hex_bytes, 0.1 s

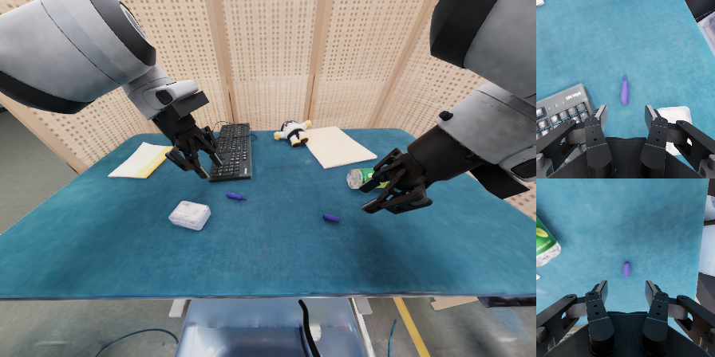R 207 259 222, -41 90 14, -32 0 -95, 50. L -160 259 333, 40 91 -14, -32 0 -95, 50. Camera 371, -2 67 74, 100 2 0

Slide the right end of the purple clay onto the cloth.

done
